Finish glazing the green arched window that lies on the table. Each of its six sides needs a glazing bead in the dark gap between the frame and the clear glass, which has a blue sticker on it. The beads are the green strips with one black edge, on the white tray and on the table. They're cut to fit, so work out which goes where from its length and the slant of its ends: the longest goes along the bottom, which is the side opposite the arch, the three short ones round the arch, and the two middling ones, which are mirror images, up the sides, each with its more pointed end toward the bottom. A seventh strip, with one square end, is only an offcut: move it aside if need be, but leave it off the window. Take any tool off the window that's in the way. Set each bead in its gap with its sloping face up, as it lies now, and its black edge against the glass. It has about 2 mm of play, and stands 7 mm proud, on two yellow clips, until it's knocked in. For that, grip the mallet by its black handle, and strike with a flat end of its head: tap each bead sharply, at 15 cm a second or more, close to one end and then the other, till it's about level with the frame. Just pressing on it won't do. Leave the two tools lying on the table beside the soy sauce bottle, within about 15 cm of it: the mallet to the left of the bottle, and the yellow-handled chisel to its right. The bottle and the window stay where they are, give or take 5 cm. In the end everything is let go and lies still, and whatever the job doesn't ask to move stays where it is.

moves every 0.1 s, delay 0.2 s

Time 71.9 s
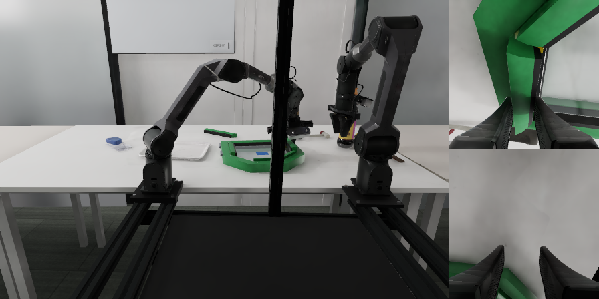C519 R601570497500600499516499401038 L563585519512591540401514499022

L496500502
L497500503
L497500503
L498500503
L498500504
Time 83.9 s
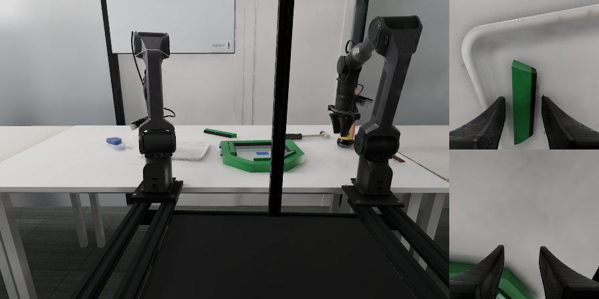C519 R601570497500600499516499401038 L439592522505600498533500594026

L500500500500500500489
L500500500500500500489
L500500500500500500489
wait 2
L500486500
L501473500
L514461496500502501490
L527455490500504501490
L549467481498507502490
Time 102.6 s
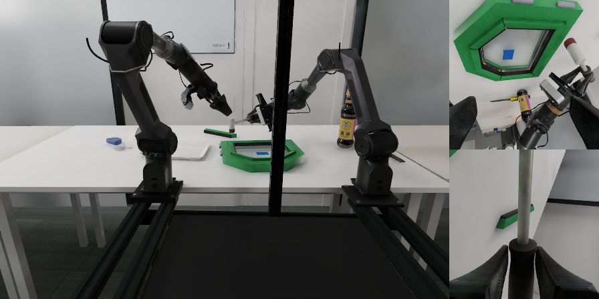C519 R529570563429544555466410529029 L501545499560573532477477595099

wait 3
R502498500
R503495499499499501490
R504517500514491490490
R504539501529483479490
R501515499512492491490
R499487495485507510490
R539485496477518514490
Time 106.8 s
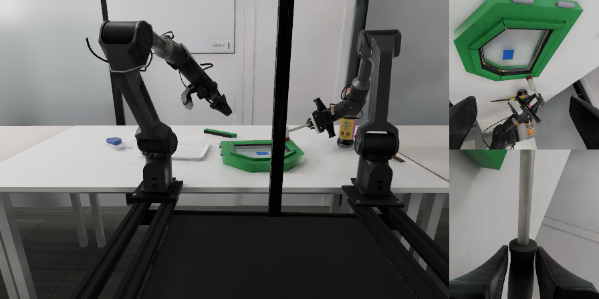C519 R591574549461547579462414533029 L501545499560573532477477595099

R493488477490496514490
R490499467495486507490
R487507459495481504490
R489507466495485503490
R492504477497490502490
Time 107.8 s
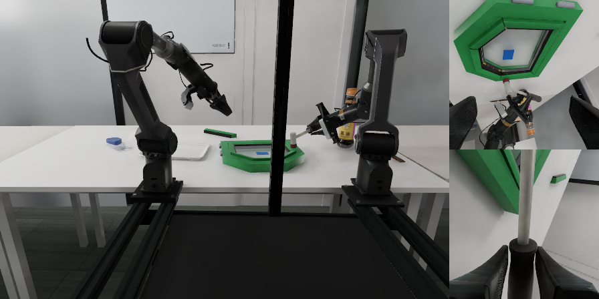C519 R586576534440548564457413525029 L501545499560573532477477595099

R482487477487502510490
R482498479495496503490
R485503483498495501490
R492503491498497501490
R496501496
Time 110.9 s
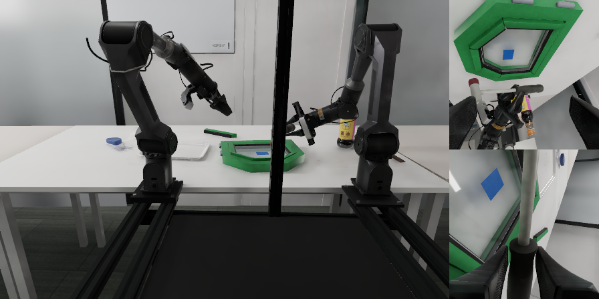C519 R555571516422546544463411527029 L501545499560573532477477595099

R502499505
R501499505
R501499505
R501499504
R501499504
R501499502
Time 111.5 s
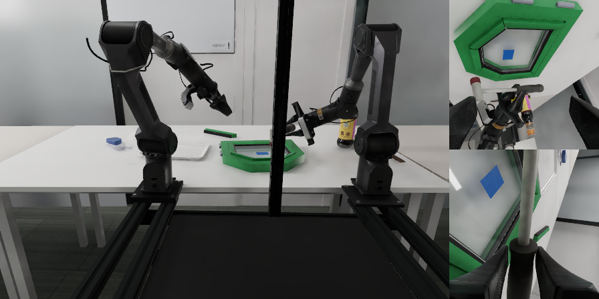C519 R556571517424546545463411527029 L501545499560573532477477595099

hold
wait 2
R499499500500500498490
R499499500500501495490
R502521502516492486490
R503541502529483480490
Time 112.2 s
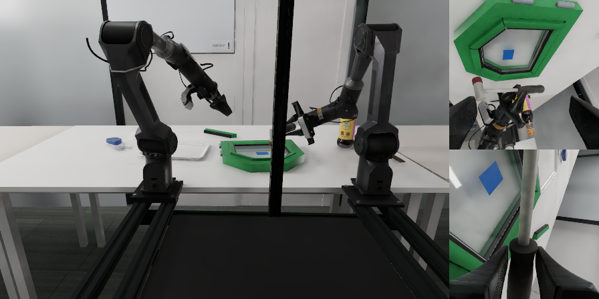C519 R556571517425547546461412527029 L501545499560573532477477595099

R504540500527483482490
R502505496500500499490
R503479493479512508490
R504482492475512508490
R480486495483502504490
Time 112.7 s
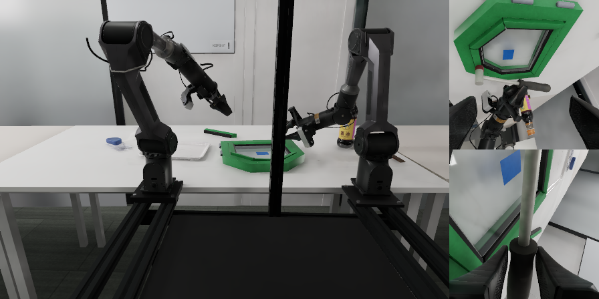C519 R556574519426547548452413511029 L501545499560573532477477595099

R459493500494490498490
R444496499500484494490
R439497498502483494490
R454500497501488495490
R470503497500493496490
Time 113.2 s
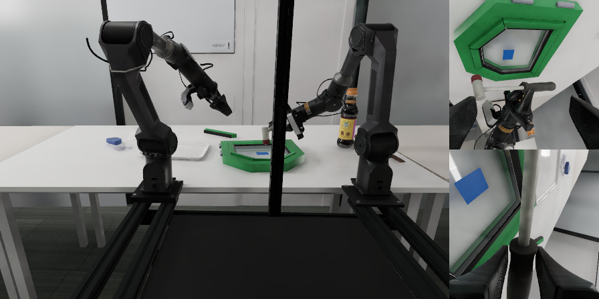C519 R540568519422550537452414516029 L501545499560573532477477595099

R489525500516487490490
R500545504531479485490
R504542504530481486490
R503506499500500498490
R503477495475515506490
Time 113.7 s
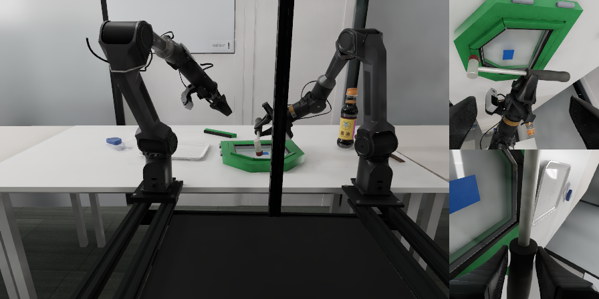C519 R531574520420551531444419487030 L501545499560573532477477595099

R505480495473516505490
R488484502483511505490
R473493509494505502490
R475500509
R483503508498503499490
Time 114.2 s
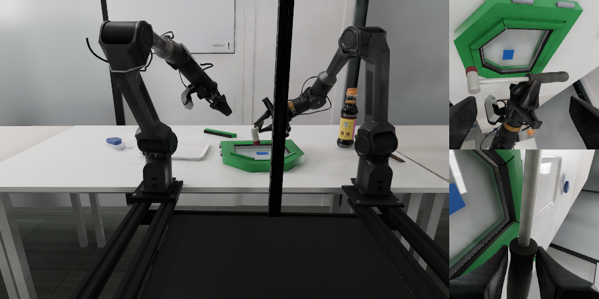C519 R528568520421552531448415510030 L501545499560573532477477595099

R494504505499503499490
R500504505499503499490
R501503504
R501503503
R501503502
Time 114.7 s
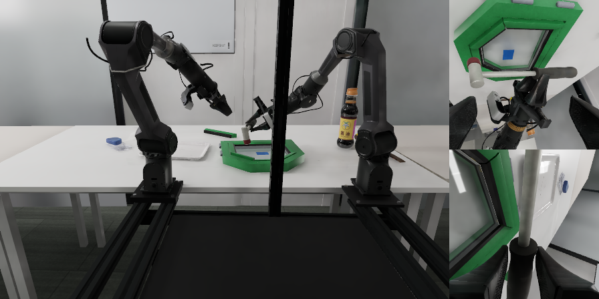C519 R524568521421553532448415511030 L501545499560573532477477595099

R501503502
R501503502
R500502501
hold
hold
hold
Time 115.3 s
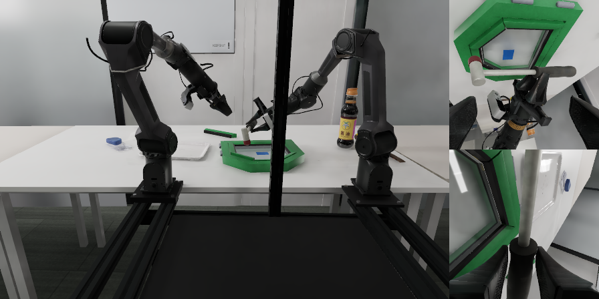C519 R524569521422554533447416512030 L501545499560573532477477595099

hold
R500499500503502503490
R500499500505504505490
R502522500522493497490
R504544500537481487490
R502518496514491495490
R501482493484508507490
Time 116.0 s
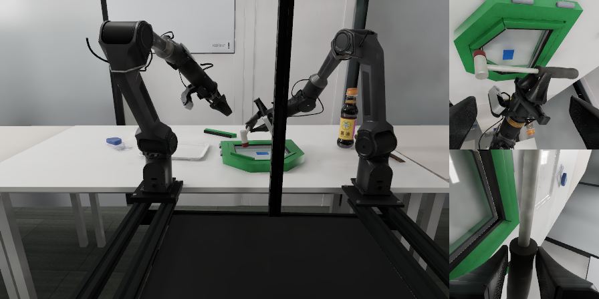C519 R524573523421548538446416495030 L501545499560573532477477595099

R474474508482503507490
R443472526493493506490
R445480525503488503490
R465492512503491500490
R489523503519486492490
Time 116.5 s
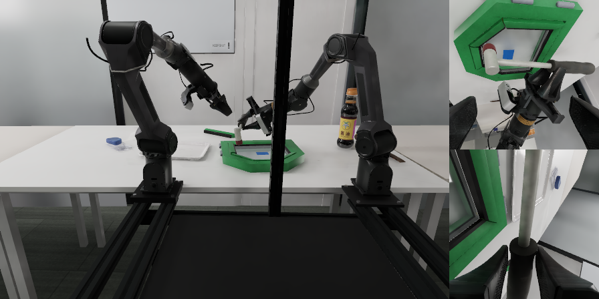C519 R511565530417544533452412498030 L501545499560573532477477595099

R500545504537480486490
R502517501515492494490
R501480497482509506490
R503478510477516506490
R500481525485518506490
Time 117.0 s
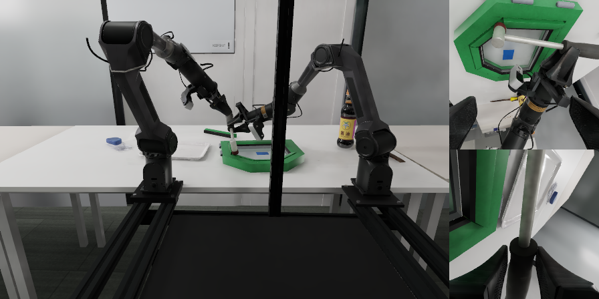C519 R507571531416545529449417480030 L501545499560573532477477595099

R498487525497513504490
R500494518500509501490
R501499508500504500490
R500499503
R499498501
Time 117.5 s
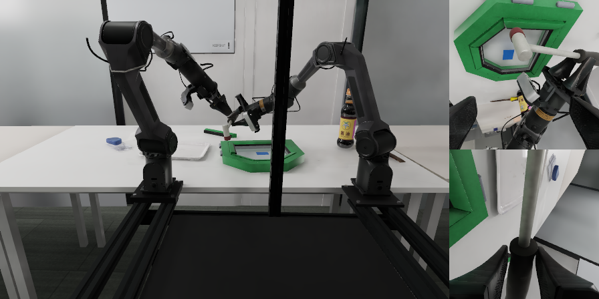C519 R507567539420545539451413500030 L501545499560573532477477595099

R499497500
R499497500
R500497500
R500497500
R500498500
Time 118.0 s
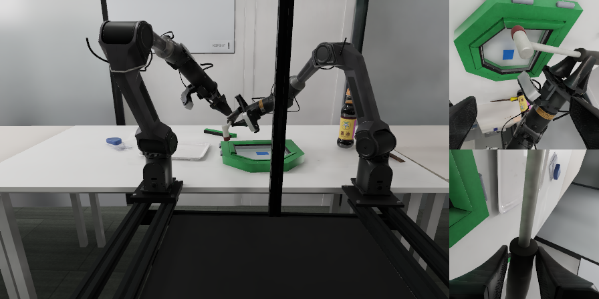C519 R507567539420545539451413500030 L501545499560573532477477595099

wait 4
R500498500500498502490
R500497500500497504490
R502518502518488496490
R503542504537480486490
R502519502514492494490
R501485498481509507490
R510483518473519511490
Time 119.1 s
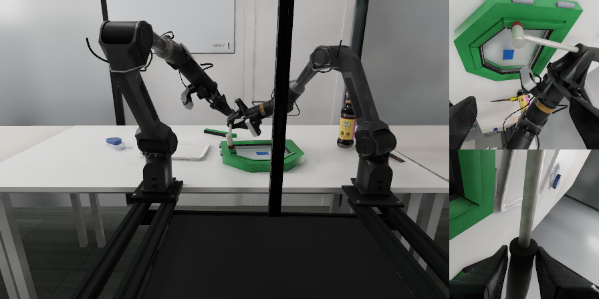C519 R506570540416540537450417474030 L501545499560573532477477595099

R515487540481522512490
R521496556492522509490
R529506563495523507490
R525511547495518505490
R517510529497512503490
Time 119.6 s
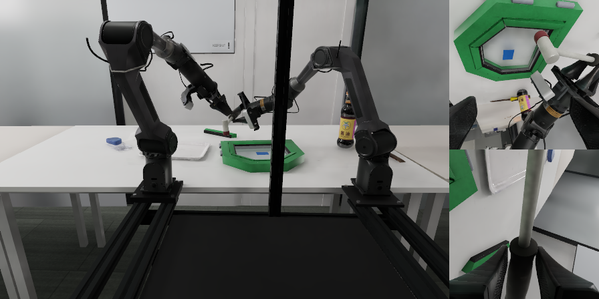C519 R511566553422538550459409506030 L501545499560573532477477595099

R508526514514499490490
R504543507530488478490
R501517503512495492490
R500483498485506511490
R501479498480509513490
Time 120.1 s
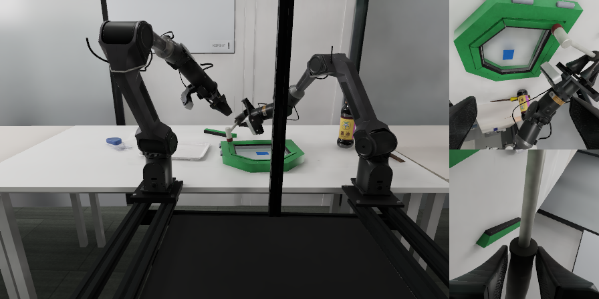C519 R516574561426536557452413494030 L501545499560573532477477595099

R501482499487506510490
R499489500496502504490
R500498499
hold
hold
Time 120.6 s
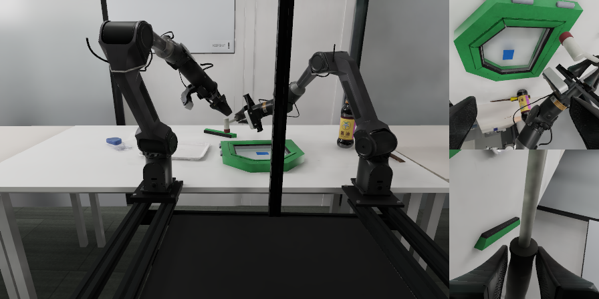C519 R516569560427538556462408513030 L501545499560573532477477595099

hold
R519496511496513497490
R537494522492526494490
R559496524485538492490
R573501519479544493490
R579509505475545494490
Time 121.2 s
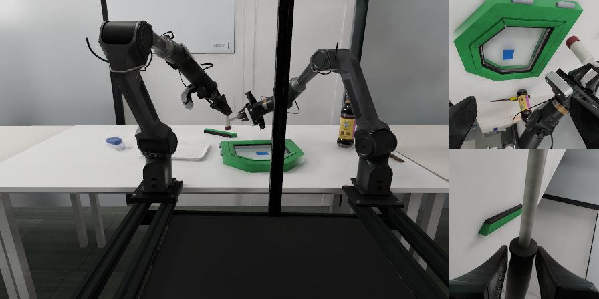C519 R525566566442545568461412526030 L501545499560573532477477595099

R581515493473545496490
R579520480473543497490
R577523471472542498490
R574524463473541499490
R572525458474541499490
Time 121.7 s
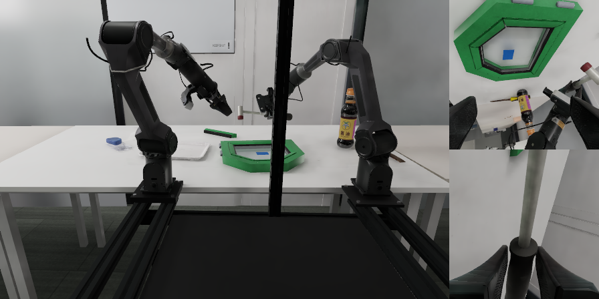C519 R555568563491571570487430570030 L501545499560573532477477595099

R569526453475541499490
R567526450476541499490
R565527448477541498490
R564527446477542497490
R564528446479543496490
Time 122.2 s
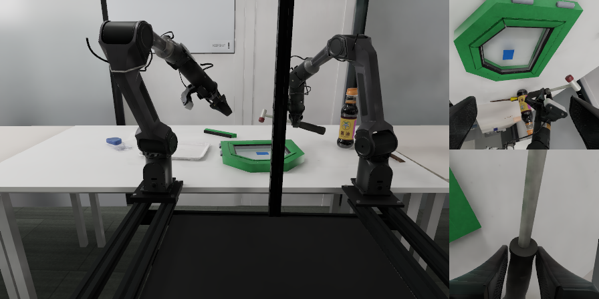C519 R581575546522589540534455582030 L501545499560573532477477595099

R563529446481544495490
R548536458485532494490
R532543470488520495490
R516539481492508496490
R508532488494502497490
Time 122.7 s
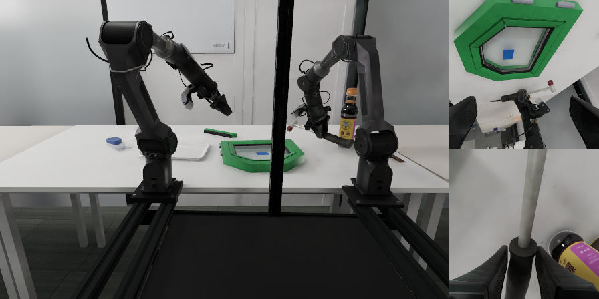C519 R600584530536593507573467560030 L501545499560573532477477595099

R507520492496500497490
R507512493496499496490
R508509492495498496490
R508508491495498496490
R507508491495498496490
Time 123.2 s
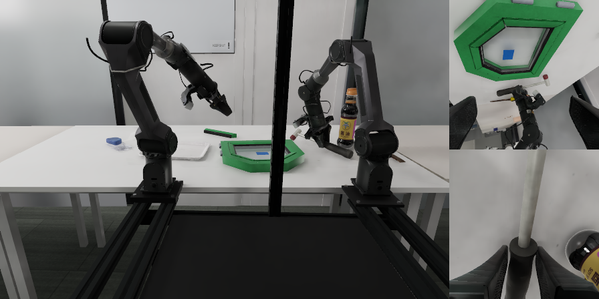C519 R601590529536593505575467557030 L501545499560573532477477595099

R507508491495498496490
R506507492495498497490
R504505495497498498490
R502503496
R501502497
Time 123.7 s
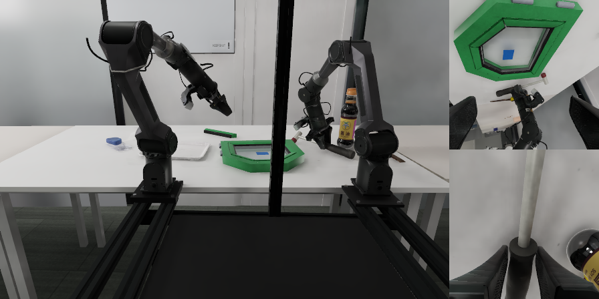C519 R602591528538592504573467559030 L501545499560573532477477595099

R501502497
R501502497
R501502497
R501502497
R501502497
R500502497
R500502497
R500500497498500500515
R500499498498500500515
R500499498499500500513
hold
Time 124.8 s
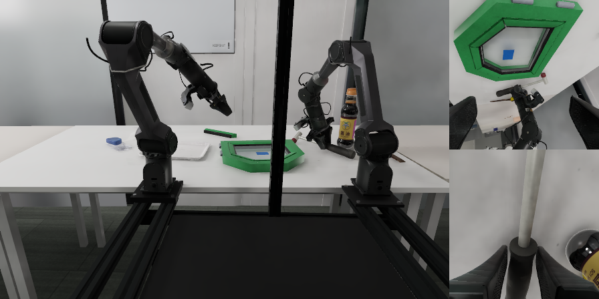C519 R602591527539592503572467561042 L501545499560573532477477595099

R494487502
R488476502
R485459498504502501500
R481445497507502502500
R485445495510501503500
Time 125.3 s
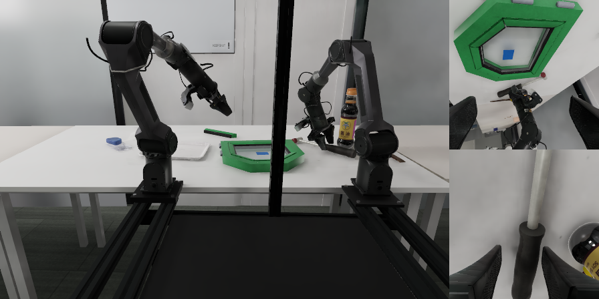C519 R602587525541591501571467562044 L501545499560573532477477595099

R490450493511501503500
R493463493509501503500
R496474493507502503500
R497484497505502502500
R496490500504502502500
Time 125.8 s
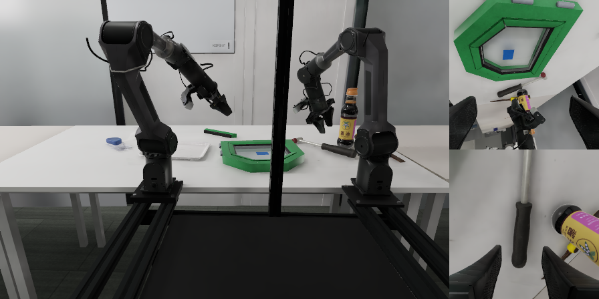C519 R598570522540591510571462559044 L501545499560573532477477595099

R496493502503502502500
R497494503503502502500
R497494503503502502500
R497494503503502502500
R497495503502501502500
R497496502
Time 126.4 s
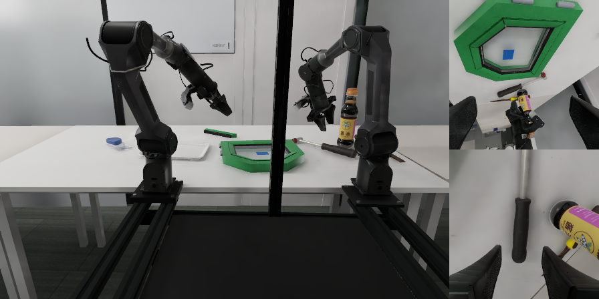C519 R598569521540591511572462558044 L501545499560573532477477595099

R497497502
R498498503
R499498502
hold
hold
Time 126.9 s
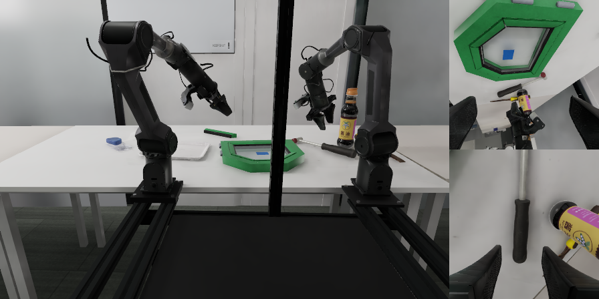C519 R598568521539591512573462557044 L501545499560573532477477595099

hold
hold
hold
hold
hold
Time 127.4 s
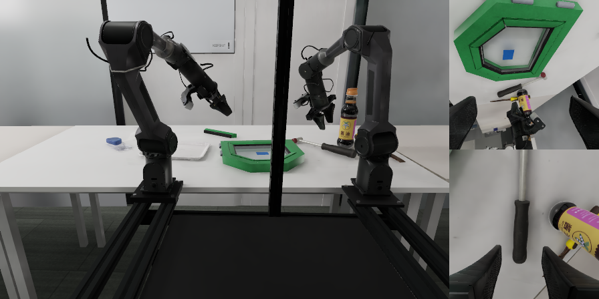C519 R598568522538592512573462557044 L501545499560573532477477595099

hold
hold
hold
hold
hold
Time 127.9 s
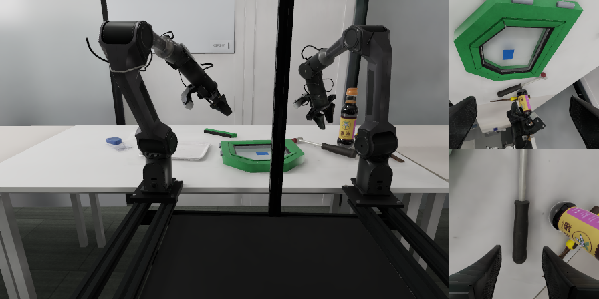C519 R598568522538592512573462557044 L501545499560573532477477595099

hold
hold
hold
hold
hold
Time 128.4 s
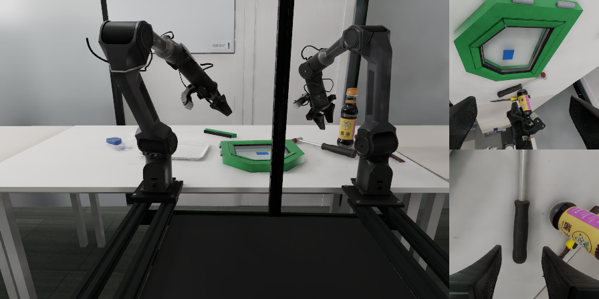C519 R598568522538592512573462557044 L501545499560573532477477595099

done
